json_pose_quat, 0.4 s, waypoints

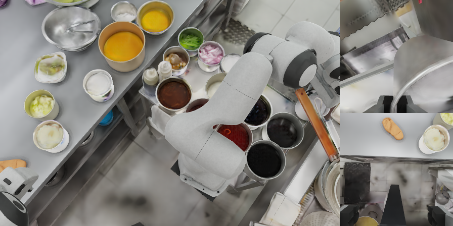R -326 -233 357, 0 1 -100, -4 100 1, 78. L 203 775 38, -20 -44 -88, 90 -43 1, 3. Camera 31 27 1306, -18 23 -96, 78 62 0
{"right": {"position": [-0.326, -0.233, 0.357], "rotation": [0.002, -0.021, 1.000, 0.007], "gripper": 0.078}, "left": {"position": [0.203, 0.775, 0.038], "rotation": [0.134, 0.820, 0.516, -0.208], "gripper": 0.003}}

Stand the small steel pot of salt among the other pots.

{"left": {"position": [0.039, 0.807, 0.090], "rotation": [0.169, 0.825, 0.502, -0.198], "gripper": 0.000}}
